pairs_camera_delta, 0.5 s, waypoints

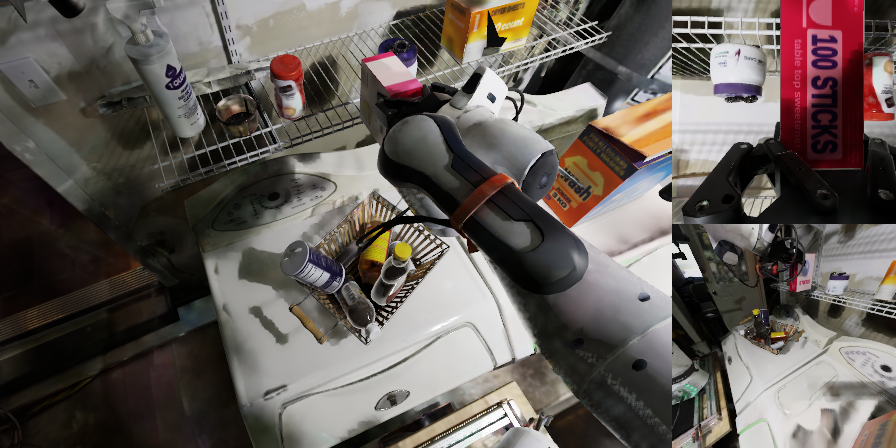R 110 -242 673, -39 -56 74, -91 38 -20, 56. Camera 909, 0 -50 -87

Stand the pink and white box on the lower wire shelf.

position x=-85 y=-99 z=+68 rotation rx=-1.1 ry=+0.9 rz=+2.8 grip=-40
